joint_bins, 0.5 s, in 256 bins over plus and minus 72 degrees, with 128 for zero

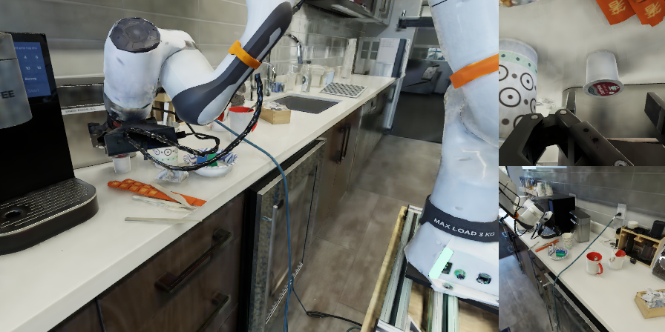R joints 19 27 5 -104 -68 145 99, 704 238 81, 61 -26 -75, 39 92 0, 70. Camera 87 641 336, 48 -78 -40, -84 -54 5

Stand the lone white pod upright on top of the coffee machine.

127 139 125 137 125 132 129 203
